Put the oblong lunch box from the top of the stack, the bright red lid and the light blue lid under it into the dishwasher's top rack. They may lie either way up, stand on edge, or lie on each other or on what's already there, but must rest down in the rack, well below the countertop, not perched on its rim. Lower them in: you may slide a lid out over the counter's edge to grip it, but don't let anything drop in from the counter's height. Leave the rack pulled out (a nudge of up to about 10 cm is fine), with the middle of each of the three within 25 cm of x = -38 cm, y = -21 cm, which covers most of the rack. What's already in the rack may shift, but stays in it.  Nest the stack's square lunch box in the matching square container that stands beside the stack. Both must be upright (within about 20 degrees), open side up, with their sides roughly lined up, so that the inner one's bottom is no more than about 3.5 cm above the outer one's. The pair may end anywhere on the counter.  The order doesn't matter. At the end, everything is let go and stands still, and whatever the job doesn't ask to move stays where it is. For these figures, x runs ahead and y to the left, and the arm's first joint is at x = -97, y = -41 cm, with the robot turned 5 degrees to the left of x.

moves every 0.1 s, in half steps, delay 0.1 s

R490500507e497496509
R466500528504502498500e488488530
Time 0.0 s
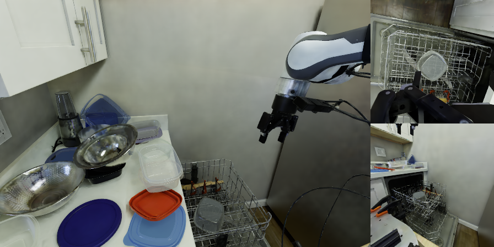C525 R576583386484598492409482462088e632502282

R424502558508502500500e472478565
R371506588511504500500e453468606
R317516608513504501500e430464642
R270532614511504505500e405470672
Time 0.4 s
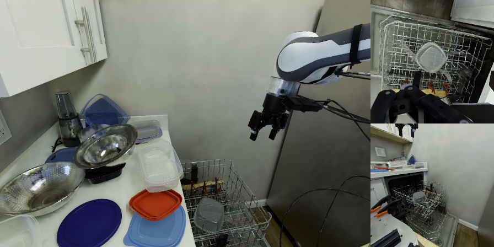C525 R567583393484599497409484461088e629500288

R319530585506504505500e420480639
R300542576503504508500e407492643
R283550565503504511500e400506642
R256556554503504517500e390520641
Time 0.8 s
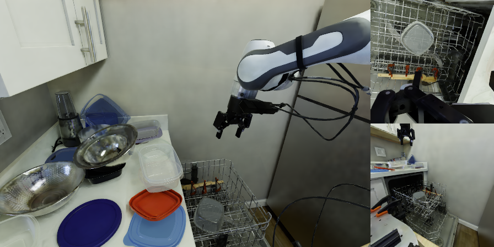C525 R539589404482598503409485461088e618497307

R252564534502504518500e387530633
R284562520499504518500e398536612
R343546515498506514500e422532583
R407522514496506510500e452522551
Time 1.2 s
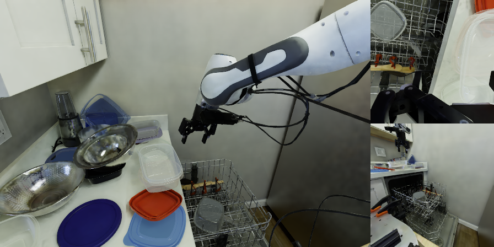C525 R506598407475597505411479460088e605500323

R452502516497506506500
R478490512499504504500
R486486509
R490490505
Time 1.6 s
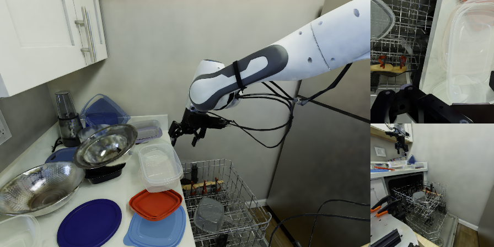C525 R498601408473596504411477461088e600502328

R494492503
R496496502
R497498500
hold
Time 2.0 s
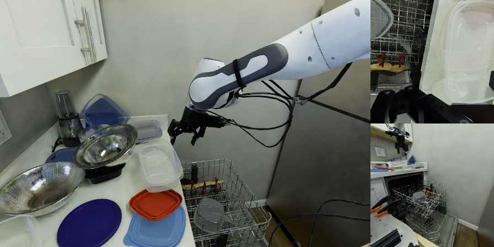C525 R498600409472596504411476462088e600502328

hold
hold
R489528503500500500493
R480556506500500500493
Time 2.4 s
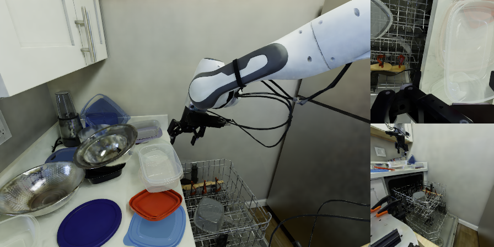C525 R497600409472596504411475463087e599503329

R472582512499502501495
R474576514
R474580514
R471578514
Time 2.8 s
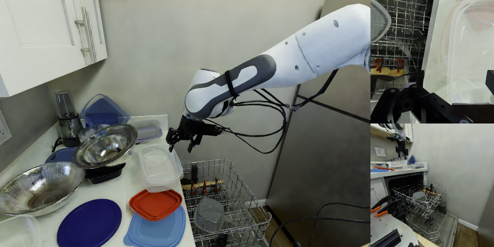C525 R495610409472596503410475464081e596505333

R473564511
R476552508
R483530506501500501460
R489510506503500500460
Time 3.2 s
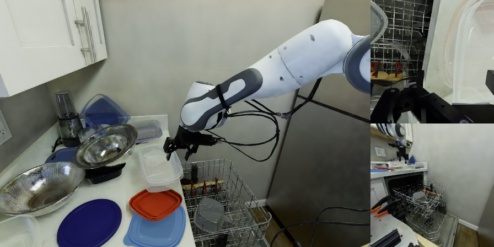C525 R492620410472596502410475464079e591508338

R493500507503500500460
R497494506504500501460
R499496504503500500460
R502498504503500500460
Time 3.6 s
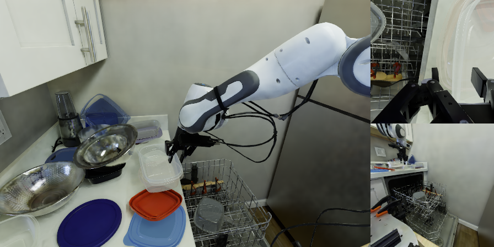C525 R491621410472596502410474464043e590509339

R502498504503500500463
R502498504503498500472
R501500501503498500483
R503500500501500499491
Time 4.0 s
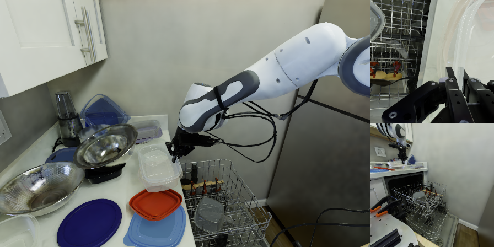C525 R490620411471596503410474464010e590509339

R510474498501500499491
R517448497500500500491
R545420504
R575398513
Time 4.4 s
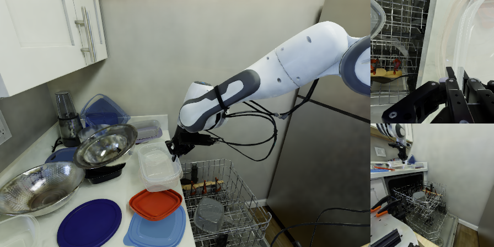C525 R490618412471596504410475464010e592508338

R611388522
R634388524
R618414512496494499491
R593438497494494500491
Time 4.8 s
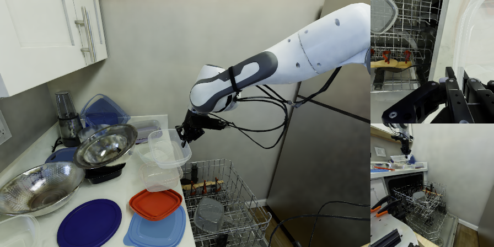C525 R503603419472596506409476466010e598504333

R555468480494492500491
R529486472493492502491
R515496473493492502491
R510498474494494503491
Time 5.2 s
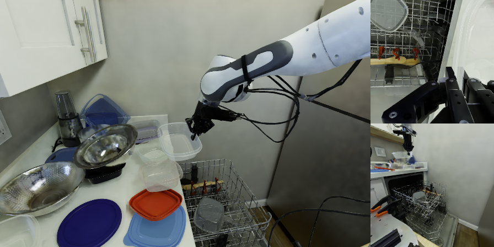C525 R511598421473596507409477466010e603502329

R511496477494494503491
R509494478494494503491
R509492481496494502491
R509492487
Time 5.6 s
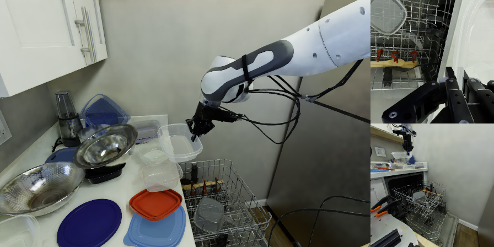C525 R511598419472596504410475465010e603501328

R507494493
R504498498
hold
hold
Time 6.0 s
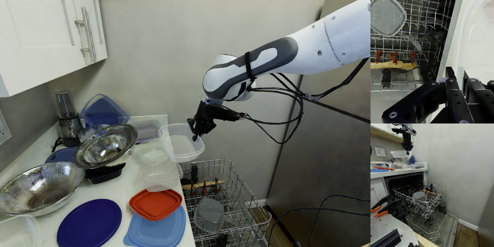C525 R512597417472596503410475463010e604501327

R499504501
R497502503
R497502503
R497502503
R497502503
R497502503
R497502503
R519514518499500499491
R542524534494500497491
R562536547491500495491
R558534543493500496491
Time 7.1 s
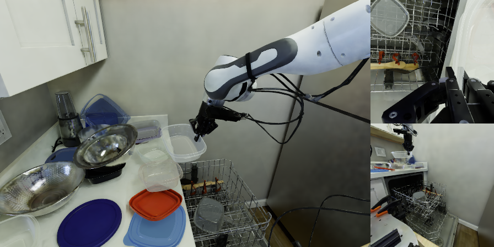C525 R516599419473596502410475464010e604501328

R557536545493500496491
R552534544491498495491
R557536548490498496491
R545530542491498497491
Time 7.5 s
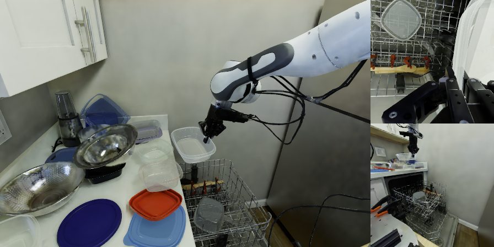C525 R526605425475597499409476465010e605502331

R543540545493498496491
R538550544493498496491
R540562545491498495491
R531552540493498496491
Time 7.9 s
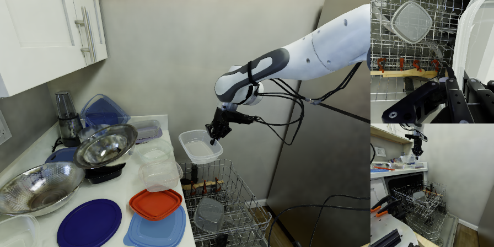C525 R535611431477597496409477466010e604504336

R524562536494500497491
R514572532
R511584529497500500491
R504572531
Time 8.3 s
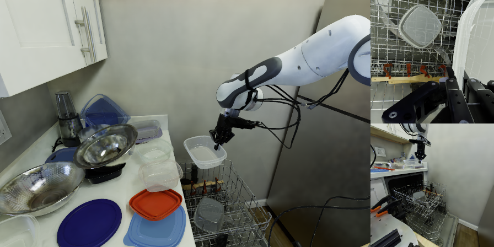C525 R540620434479597492408477467010e603506342

R500580530
R494584530
R491592527
R489580523
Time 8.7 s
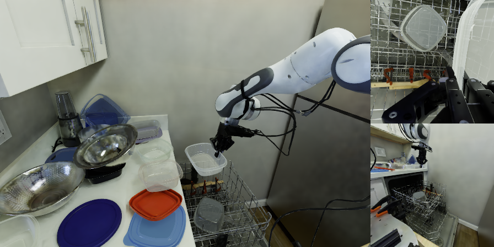C525 R542632436479597490408477467010e601510348

R489584523
R488586522
R487594523
R485580522
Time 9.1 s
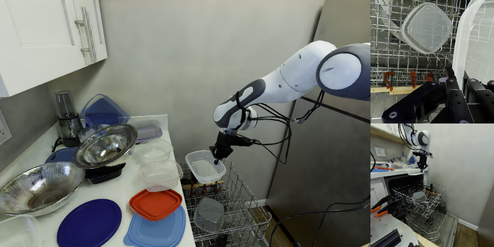C525 R542644437479597490408477467010e598515353

R485584522
R485586525
R485594525
R485580525
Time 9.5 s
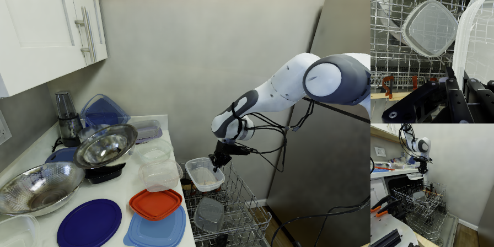C525 R542656437480597490408478467010e595520359

R485586525
R485590525
R485596525
R485582525
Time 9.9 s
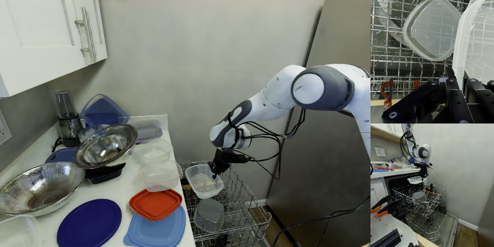C525 R542668438480597490408478467010e593527365

R485586525
R484590526
R484598526
R484586523
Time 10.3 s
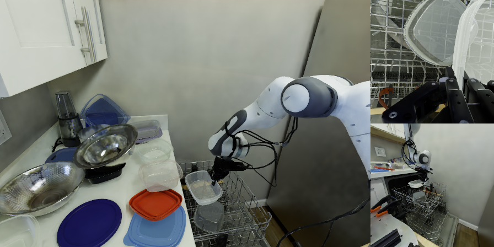C525 R542680439480597490408478467010e591534370

R484590523
R484592523
R484586523
R485578522
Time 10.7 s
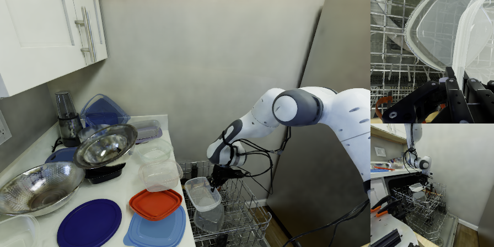C525 R542692439480597490408478467010e589543375

R487568520
R485546519
R486528517
R485514516504500501539
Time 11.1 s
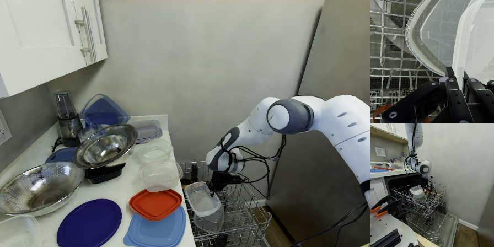C525 R542701440480597490408478467010e589550378

R486506515504500501539
R489504512504500501537
R489506509504500501527
R492508506501500501518
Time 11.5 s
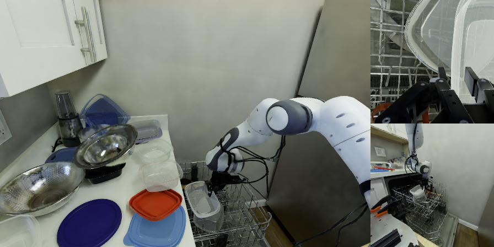C525 R541701441479597491408477467035e588551378

R494508503501500501508
R503470503
R511432502503498500500
R487388505507494501505
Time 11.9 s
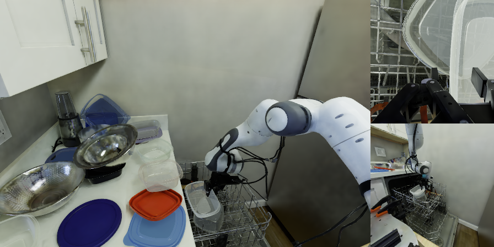C525 R540702442479597492408477467048e588551378

R468354503511488502505
R450334495513484501508
R441328484513482498505
R441332478511480497508
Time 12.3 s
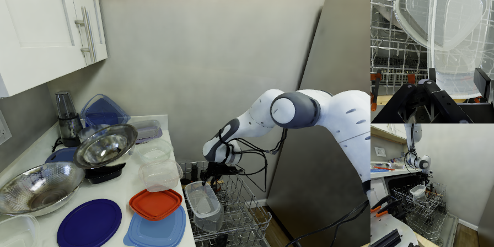C525 R533685448475597499411477461056e588543374

R445338476511482497500
R450342480510484495507
R454344482510486495500
R454346485511486494509
